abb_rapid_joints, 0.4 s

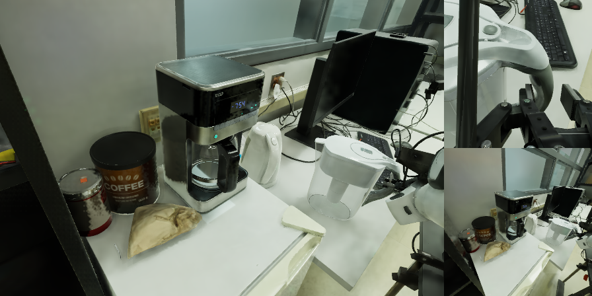R joints -14 12 -4 -164 -121 122 -2, 304 -258 195, 23 -84 -48, -96 -26 0, 36. Camera 433 525 660, 46 -69 -56, -81 -59 7
MoveAbsJ [-13.6,11.7,-3.5,-163.8,-120.6,121.7,-2.4], vmax, fine, tool0;
g_MoveTo 36.1;

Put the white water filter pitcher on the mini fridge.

MoveAbsJ [-15.3,14.9,-5.2,-161.2,-124.4,123.7,-1.3], vmax, fine, tool0;
g_MoveTo 35.6;
